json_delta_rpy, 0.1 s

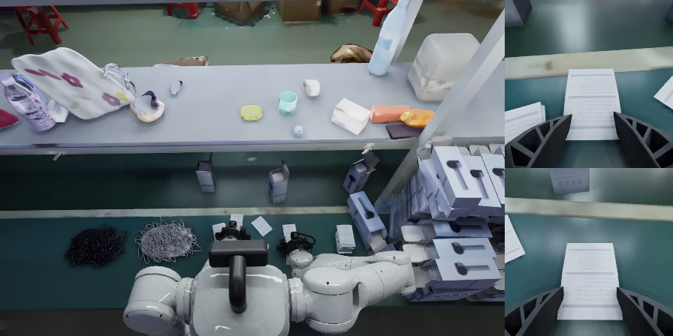R 346 -190 10, 73 5 -68, 7 -100 1, 51. L 402 57 10, 72 -5 -69, -7 -100 -1, 51. Camera -154 -40 1290, 57 1 -82, 0 -100 -2

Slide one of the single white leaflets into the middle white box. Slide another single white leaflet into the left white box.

{"right": {"position": {"x": 3.7, "y": 0.8, "z": 8.0}, "rotation": {"roll": -2.5, "pitch": -1.8, "yaw": 4.1}, "grip": 0.12}, "left": {"position": {"x": 2.4, "y": 1.2, "z": 6.5}, "rotation": {"roll": 2.9, "pitch": -1.8, "yaw": -2.8}, "grip": 0.11}}
